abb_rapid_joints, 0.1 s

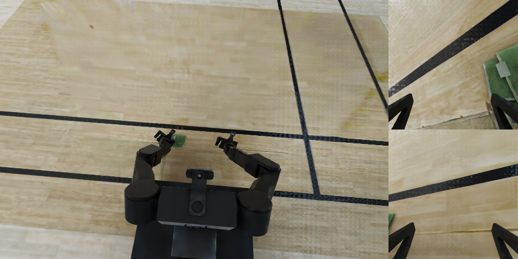R joints -43 26 85 -61 -102 -24 -8, 548 -161 136, 75 18 -64, -5 -94 -32, 99. L joints 44 -15 -101 29 61 27 -6, 571 274 76, 75 20 -63, -26 -78 -57, 99. Camera -117 9 1459, 48 3 -88, 9 -100 1
T_ROB_R: MoveAbsJ [-43.1,25.6,85.0,-61.0,-102.4,-23.8,-8.5], vmax, fine, tool0;
T_ROB_R: g_MoveTo 99.1;
T_ROB_L: MoveAbsJ [43.6,-14.7,-100.6,29.3,61.4,27.4,-6.0], vmax, fine, tool0;
T_ROB_L: g_MoveTo 98.9;

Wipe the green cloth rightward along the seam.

T_ROB_R: MoveAbsJ [-44.2,27.8,85.4,-62.9,-101.5,-24.2,-8.1], vmax, fine, tool0;
T_ROB_L: MoveAbsJ [42.9,-13.8,-101.2,28.6,60.9,27.1,-6.2], vmax, fine, tool0;
